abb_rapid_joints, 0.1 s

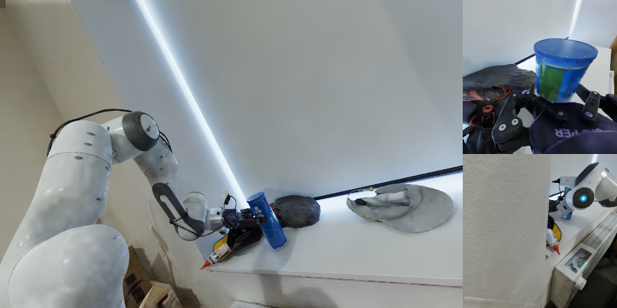R joints 30 37 11 -112 -87 106 -35, 598 210 126, 66 -66 -35, -71 -71 0, 88. Camera 40 -470 411, 62 78 -1, 69 -56 -46
MoveAbsJ [30.2,36.6,10.7,-111.8,-87.0,105.5,-35.3], vmax, fine, tool0;
g_MoveTo 87.6;

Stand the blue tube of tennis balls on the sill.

MoveAbsJ [30.5,36.4,10.6,-111.5,-86.8,104.9,-35.9], vmax, fine, tool0;
